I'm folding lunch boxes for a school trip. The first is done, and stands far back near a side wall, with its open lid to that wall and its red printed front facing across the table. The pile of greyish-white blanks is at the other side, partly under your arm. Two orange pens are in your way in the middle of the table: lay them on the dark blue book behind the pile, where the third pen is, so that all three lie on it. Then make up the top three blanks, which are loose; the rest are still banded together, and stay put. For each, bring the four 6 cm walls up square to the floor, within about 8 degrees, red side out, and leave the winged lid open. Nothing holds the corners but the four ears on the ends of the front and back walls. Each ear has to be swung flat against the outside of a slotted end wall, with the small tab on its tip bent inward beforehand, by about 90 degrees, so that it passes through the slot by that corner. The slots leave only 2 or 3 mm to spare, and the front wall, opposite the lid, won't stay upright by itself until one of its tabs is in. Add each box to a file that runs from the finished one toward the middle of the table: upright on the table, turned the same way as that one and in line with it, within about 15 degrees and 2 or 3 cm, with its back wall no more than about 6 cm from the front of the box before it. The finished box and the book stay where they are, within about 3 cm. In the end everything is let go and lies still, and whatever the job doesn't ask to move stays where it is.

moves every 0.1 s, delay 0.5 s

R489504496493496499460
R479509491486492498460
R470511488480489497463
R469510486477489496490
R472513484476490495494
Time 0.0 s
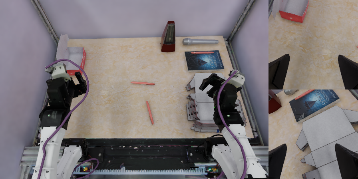C561 R589699367526532591589529464090 L425683362490541591598486517089

R473517482474491495500
R474517480474491495500
R474515480475491495500
R474514480475491495500
R474514480475491495500
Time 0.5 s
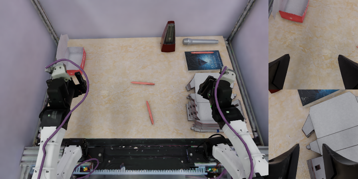C561 R580701365516545588593524471042 L425683362490541591598486517089

R474512480476491495500
R472511479476490496500
R470512478475489496500
R469512477475489497500
R469512477474489497500
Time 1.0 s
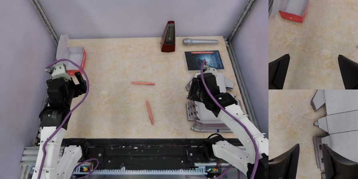C561 R566709359505573568598509483042 L425683362490541591598486517089

R470512476474489497500
R469511477475489497500
R469511477475488497500
R467511478476489497500
R466512481478490497500
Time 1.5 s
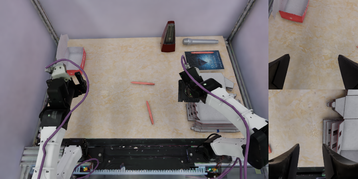C561 R554714354501589545600501497042 L425683362490541591598486517089

R463514485481491498500
R462515488483493498500
R474509490488496499500
R473510495492499499500
R475509498495500499500
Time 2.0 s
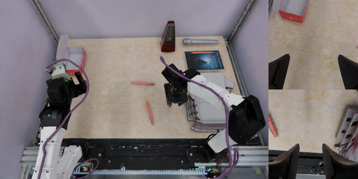C561 R540719348500598518599498512042 L425683362490541591598486517089

R470511502496501499500
R479509500496501499500
R483508501497501499500
R485505502
R483504503
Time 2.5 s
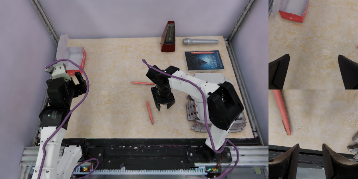C561 R529725347500600504598499521042 L425683362490541591598486517089

R484505501
R487505499
R489504500
R490503500
R490503500
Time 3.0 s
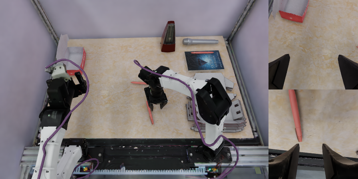C561 R520729349500600501598500521042 L425683362490541591598486517089

R490503500
R492502499
R495501498
R497500498
R498500498
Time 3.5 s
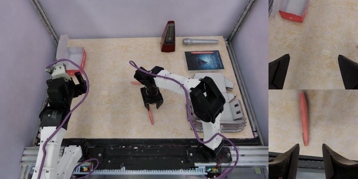C561 R515731350500600501598499521042 L425683362490541591598486517089

R498499498
R498500498
R499500497
R500500497
R502500497
R502499497
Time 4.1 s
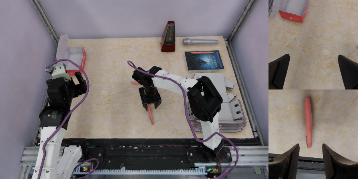C561 R513732351500600501598500521042 L425683362490541591598486517089

R502499498
hold
hold
hold
hold
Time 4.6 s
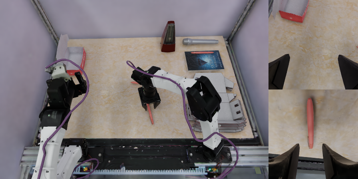C561 R513732351500600501598499521042 L425683362490541591598486517089

hold
R499509496
R499517493
R499520491
R501523492
R500522496
R500521499
R500518498
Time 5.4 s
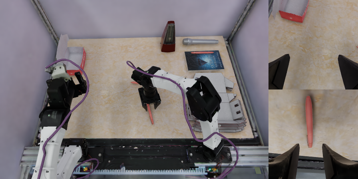C561 R513732350501600500598499520042 L425683362490541591598486517089

R501517498
R501516498
R502517498
R502517498
R502517498
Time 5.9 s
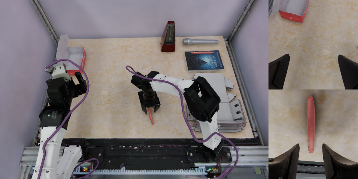C561 R513738348501600500598499521042 L425683362490541591598486517089

R503514498
R503511497
R503508497
R503507497
R504507497
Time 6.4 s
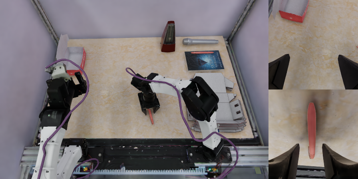C561 R512741348501600500598499521042 L425683362490541591598486517089

R504507497
R503506497
R502504499
R502504499
R502504499
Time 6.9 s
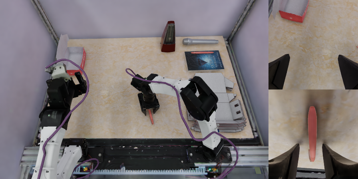C561 R512743348501600501598499521042 L425683362490541591598486517089

R501503499
R502504499
R501503499
R502504499
R502504499
R502503499
R502503499
R502504499500500500460
R501503499500500500460
R501503500500500501470
R499502501500501501489
R499502501500501501489
R499502501500501501489
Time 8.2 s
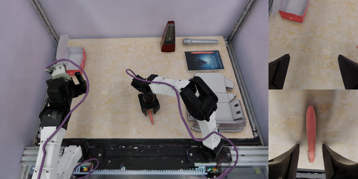C561 R512744347501600500598499521042 L425683362490541591598486517089

R499502500
R499502501
R499503501
R499502501
R499502500
R499503500
R499502501
R499502501
R499503500
R499502501
R499502501
R499502500
R499502501
R501484501501500501490
R502466502
R511456509502495500490
R518446518503490500490
R525446529505484501490
R534452534506481500490
R536463531506480499490
R537467530506478497490
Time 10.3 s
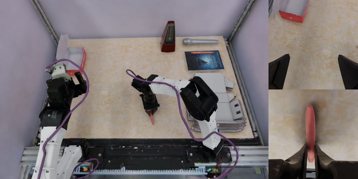C561 R514743347503600499598497521012 L425683362490541591598486517089

R537467532507476497490
R533466533508478498490
R536465536509477498490
R537464537509477497490
R534465534509478497490
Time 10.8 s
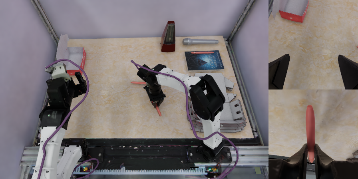C561 R522732354503600500594497534012 L425683362490541591598486517089

R536465536509478497490
R538466536509477497490
R536467535509478498490
R537468537509478498490
R537468538510478497490
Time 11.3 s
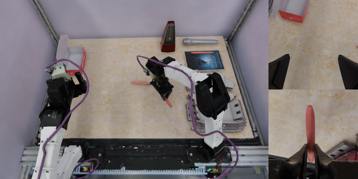C561 R534728364505600504584494555012 L425683362490541591598486517089

R534470537510479497490
R535472539509479497490
R536474540509479497490
R534475540509480497490
R535482540508480497490
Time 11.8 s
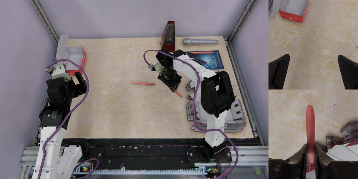C561 R546725374505600508570491571012 L425683362490541591598486517089

R534486541507480497490
R533490543507481497490
R533494544507481497490
R533496544506482497490
R532495545506482497490
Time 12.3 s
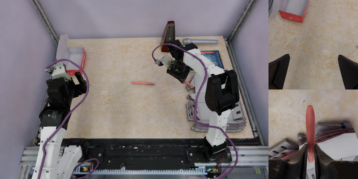C561 R557721384505599514556486582012 L425683362490541591598486517089

R531496546507482498490
R531497545507482499490
R531498544506482499490
R521494536506486499490
R521495536506486499490
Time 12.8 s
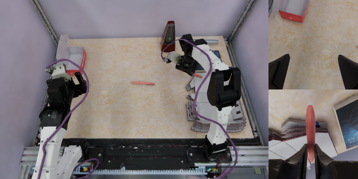C561 R571721396506598518540481590012 L425683362490541591598486517089

R522495535505485499490
R527495541506484499490
R523495532505488500490
R526497529504488499490
R525497530504487499490
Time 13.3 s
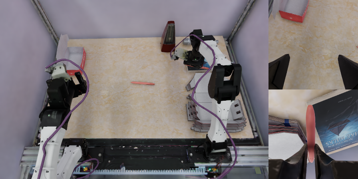C561 R584725410506597522525478594012 L425683362490541591598486517089

R527496537505485499490
R521496527503488500490
R520501520501490500490
R515503514501491500490
R509500513502492500490
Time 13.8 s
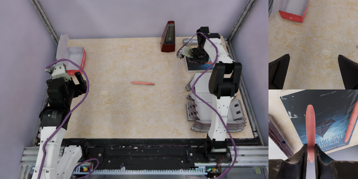C561 R592728420504597525514475596012 L425683362490541591598486517089

R506503510502493500490
R505502510502495500490
R505501511503496501490
R505498511504497501490
R505497510504498501490
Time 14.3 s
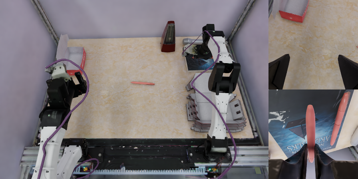C561 R600732431502596528502472596012 L425683362490541591598486517089

R505496510505498501490
R504498509504498501490
R504502508503498501490
R504504506
R504503505
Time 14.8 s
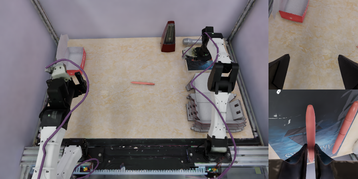C561 R601737431502597526499474597012 L425683362490541591598486517089

R504501504
R504499504
R504498504
R504498504
R504498504
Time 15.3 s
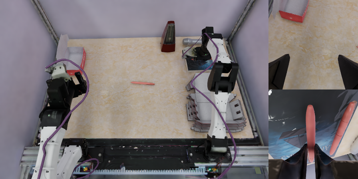C561 R601738433502596528498472596012 L425683362490541591598486517089

R503498503
R502498502
R501498502
R500498501
R499498501
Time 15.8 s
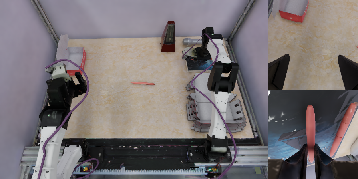C561 R601738434501596528498472596012 L425683362490541591598486517089

R499498500
R499498500
R499498500
R499498500
hold
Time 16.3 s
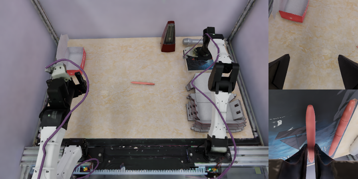C561 R602738434500596529497471596012 L425683362490541591598486517089

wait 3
R499500499500500500521
R499500499500500500521
R500500499500500500519
R500501497
R500501496
R500501496
R500501496
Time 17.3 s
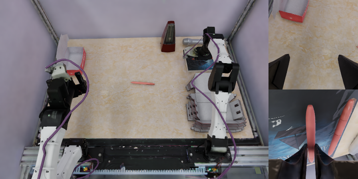C561 R602738434500596530497470595012 L425683362490541591598486517089

R500501496
R500501497
R499501497
R499501497
R499501497
R500501497
R500501497
R500501497
R500501497
R500501498
hold
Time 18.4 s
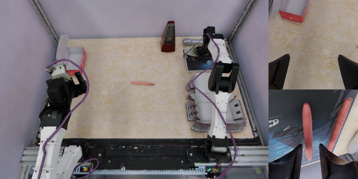C561 R602737435500595531497469595031 L425683362490541591598486517089

hold
R500497498499501500510
R500493497499501500510
R500487496499501500508
R500482496
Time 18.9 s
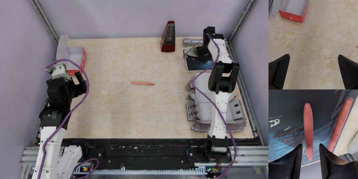C561 R602737435500595531497469595031 L425683362490541591598486517089

R500469496
R500457500503500499500
R490443496507500499500
R479435490509500499500
R471438483508500499500
R465438487510500499500
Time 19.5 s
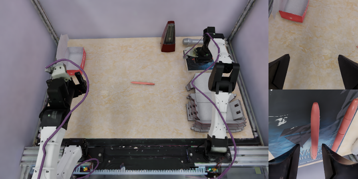C561 R602737432500596527497473596040 L425683362490541591598486517089

R466445491511501499500
R479464496509502499500
R480475494507503499500
R477479493507503499500
R470478489507503499500
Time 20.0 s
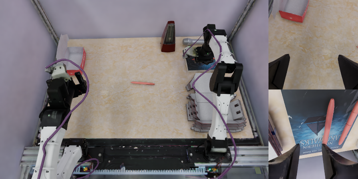C561 R596725422499598521497479598040 L425683362490541591598486517089

R462476491508503500500
R460476495510504501500
R462481495510505502500
R474485500509505501500
R473487500509505502500
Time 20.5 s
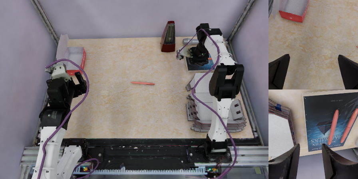C561 R585719413498598518498482598040 L425683362490541591598486517089

R470486501510505502500
R464488495509505503500
R468485501510504502500
R467485502510504503500
R467487501510505504500
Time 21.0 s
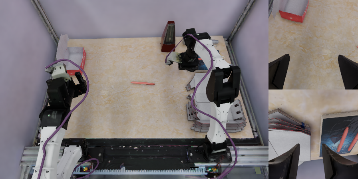C561 R570718403497599515500485599040 L425683362490541591598486517089

R463490496508506504500
R467488499509504504500
R464487501509504504500
R464489499509505505500
R459490497508506505500
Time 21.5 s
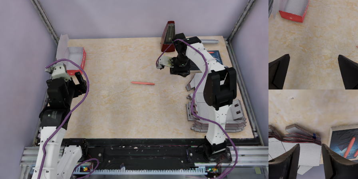C561 R559719395496599512503488599040 L425683362490541591598486517089

R465490500508504505500
R462491505509504505500
R460494509508505505500
R458496511508504505500
R451501518508503505500
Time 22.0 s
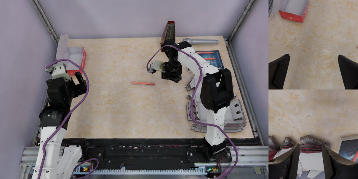C561 R547721388495599510507491599040 L425683362490541591598486517089

R449508525508502505500
R455511528507503504500
R455512530507503503500
R455509531507502503500
R456507532508502503500
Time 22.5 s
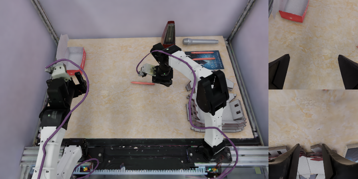C561 R537721383494599509510491599040 L425683362490541591598486517089

R468504525507501503500
R474504521506501502500
R478502519506501502500
R476501522507501502500
R476503520507500502500
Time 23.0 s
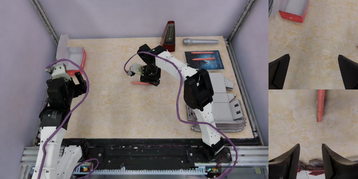C561 R520726388492599511511490599040 L425683362490541591598486517089

R478503518506500501500
R481502517506500501500
R482501517506500502500
R484501515506500502500
R483501515506500502500
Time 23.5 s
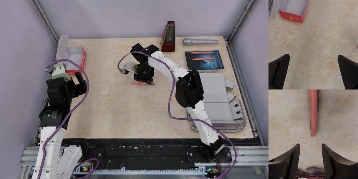C561 R513729392491599511512490599040 L425683362490541591598486517089

R484500515506500502500
R486500515506500502500
R489500512506500502500
R491499512506500502500
R491498513507500502500
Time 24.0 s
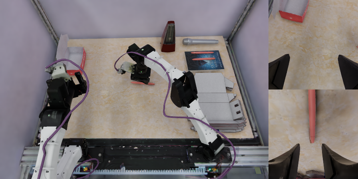C561 R509730393491599511512491599040 L425683362490541591598486517089

R491498513507500502500
R490498512506500502500
R491498511506500502500
R493499508504500502500
R498501504
